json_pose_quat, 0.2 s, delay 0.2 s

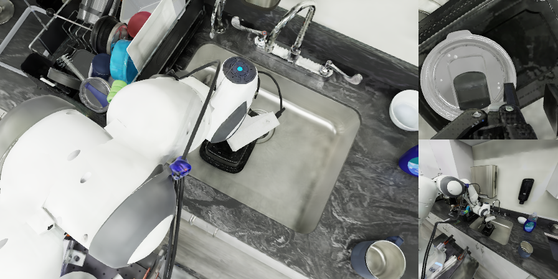R 578 -104 -28, -2 1 -100, -87 49 3, 26. Camera 255 -222 943, 26 15 -95, 48 -88 0
{"arm": {"position": [0.578, -0.104, -0.028], "rotation": [0.007, 0.506, -0.863, -0.011], "gripper": 0.026}}

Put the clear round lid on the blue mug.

{"arm": {"position": [0.586, -0.102, -0.057], "rotation": [0.001, 0.503, -0.865, -0.001]}}
